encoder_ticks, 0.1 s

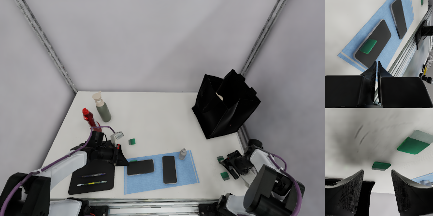R joints -33 82 39 -42 -10 115, 233 -386 25, 16 10 -98, -53 85 0, 60. L joints -9 81 35 -19 50 -1, 212 138 66, 14 -80 -58, -40 -58 71, 0. Camera -49 -19 842, 62 -3 -79, -2 -100 2
1673,2986,2493,1570,1938,3361,60,1940,2972,2441,1835,2613,2033,0

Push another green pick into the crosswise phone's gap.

1673,2986,2493,1563,1936,3361,60,1940,2972,2441,1835,2613,2033,0
